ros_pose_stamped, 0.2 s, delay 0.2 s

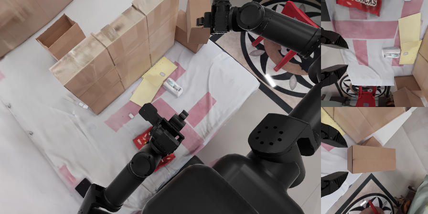R 469 -582 358, 43 -38 -82, -67 -74 0, 56. L 252 -214 285, 12 -56 -82, 0 -82 57, 37. Camera 170 -21 1101, 20 -19 -96, -68 -73 0
right_pose: {position: {x: 0.4690, y: -0.5817, z: 0.3578}, orientation: {x: 0.891, y: -0.342, z: 0.279, w: 0.106}}
right_gripper: {position: 0.0561}
left_pose: {position: {x: 0.2520, y: -0.2140, z: 0.2854}, orientation: {x: 0.953, y: 0.017, z: 0.060, w: 0.295}}
left_gripper: {position: 0.0375}

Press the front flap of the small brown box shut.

finished: true
